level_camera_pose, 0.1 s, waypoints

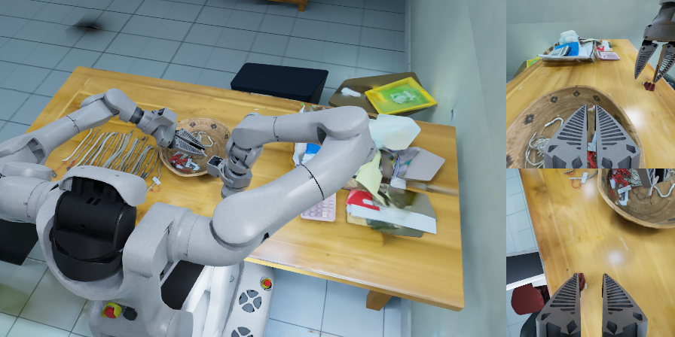R -84 1089 662, -16 98 7, 52 2 85, 52. L -196 1063 880, 78 62 -9, -15 5 -99, 17. Camera 1150, 0 80 60, 100 1 0
R479772416484598507552502585052 L451766470578562491485505401017

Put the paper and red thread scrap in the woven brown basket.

R477775408497600502557500582052 L447774476572569496494501400015
